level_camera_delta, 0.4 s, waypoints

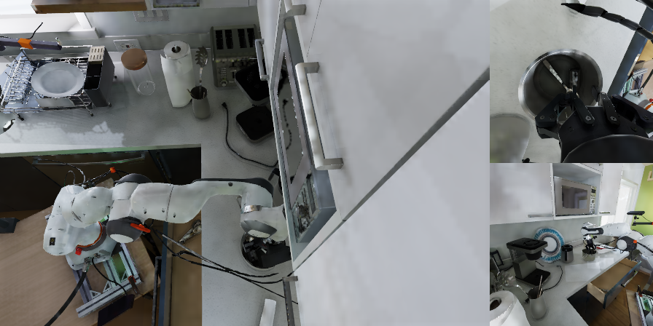R 48 1214 260, -30 95 -10, -90 -32 -31, 42. Camera 1315, 1 89 46, 100 -1 0

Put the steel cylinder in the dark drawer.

R502542498497500508500
